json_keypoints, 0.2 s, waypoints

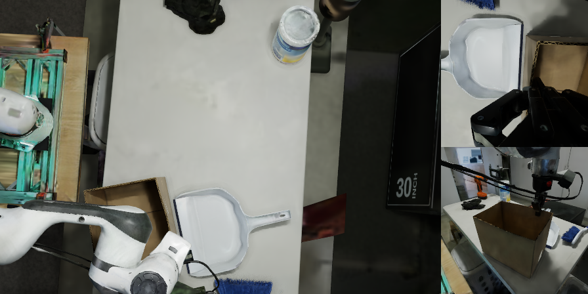R 496 -360 203, 4 7 -100, -96 -29 -6, 5. Camera 602 -199 1563, 0 9 -100, 100 6 1
{"arm": {"points": [491.1, -367.7, 322.6, 507.7, -355.9, 203.7, 483.7, -363.1, 202.3]}}

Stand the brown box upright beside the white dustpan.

{"arm": {"points": [498.5, -401.8, 329.1, 511.7, -393.7, 209.6, 492.5, -399.6, 208.8]}}
